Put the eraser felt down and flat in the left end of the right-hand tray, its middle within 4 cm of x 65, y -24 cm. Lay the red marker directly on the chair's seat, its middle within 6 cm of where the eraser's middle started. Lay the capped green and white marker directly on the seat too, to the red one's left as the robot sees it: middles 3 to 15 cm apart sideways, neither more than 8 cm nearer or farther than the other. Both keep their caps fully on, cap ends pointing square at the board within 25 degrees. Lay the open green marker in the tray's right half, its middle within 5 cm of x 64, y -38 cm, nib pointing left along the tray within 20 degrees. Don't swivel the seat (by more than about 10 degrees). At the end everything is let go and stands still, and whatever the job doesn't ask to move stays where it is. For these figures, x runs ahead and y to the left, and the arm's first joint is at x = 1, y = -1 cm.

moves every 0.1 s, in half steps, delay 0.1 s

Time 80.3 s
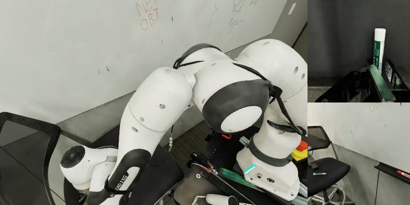C542 R441686303500600499420500441030e529543317

R500482500
R500466500
R503444506500492498500
R509428511502482498500
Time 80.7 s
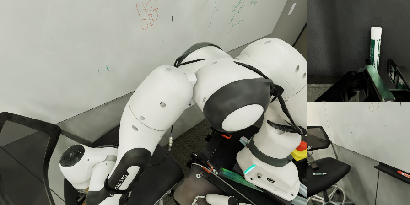C542 R440683303499600499420499440030e530541317

R517432520502466498540
R522440528500454498540
R528458533500444496540
R531472536498438496531
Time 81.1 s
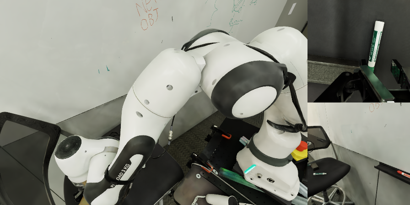C542 R441673307499600501433500426052e533535320

R529482537498434496521
R527488535498430496512
R524492533498430498500
R522494531498430498500
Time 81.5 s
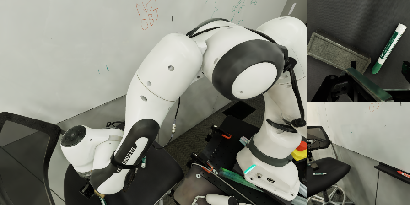C542 R445671313501600501462501408074e534531326

R520496530498430500500
R518496530498428500500
R516494530496428500500
R514494531496430502500
